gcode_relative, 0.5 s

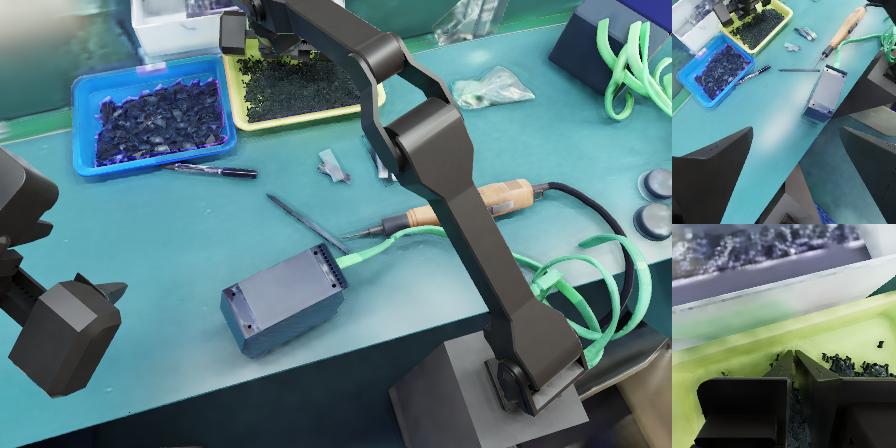R 578 -162 17, 47 -19 -86, -35 -94 2, 1. L 173 89 301, 30 -39 -87, -79 -61 0, 79. Camera -3 -66 683, 37 -11 -92, -28 -96 1

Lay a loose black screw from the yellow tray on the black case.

T1 G91 G1 X-6.5 Y0.2 Z18.6 A-0.2 B0.3 C0.0 S0.0
T2 G91 G1 X0.0 Y0.0 Z0.0 A0.0 B0.0 C0.0 S78.8
